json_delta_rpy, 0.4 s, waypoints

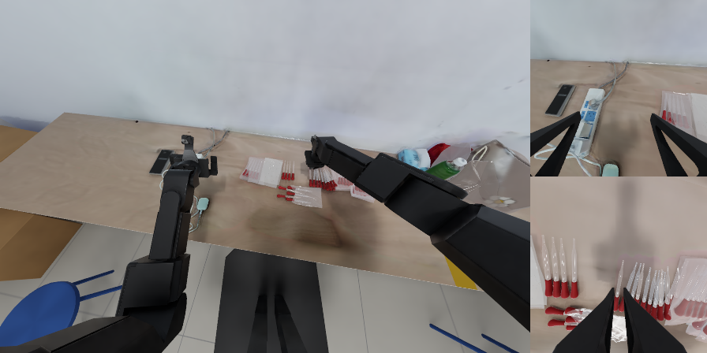R 610 -191 53, 7 -1 -100, 2 -100 1, 13. L 552 274 197, 84 9 -54, 3 -99 -13, 99. Base. Camera 219 25 643, 50 1 -87, 1 -100 -1

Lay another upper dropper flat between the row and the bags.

{"right": {"position": {"x": -36.5, "y": -93.5, "z": -9.2}, "rotation": {"roll": -0.5, "pitch": 2.5, "yaw": 6.7}, "grip": 0.12}, "left": {"position": {"x": 0.1, "y": 0.0, "z": 0.0}, "rotation": {"roll": -0.1, "pitch": -0.1, "yaw": 0.1}}}
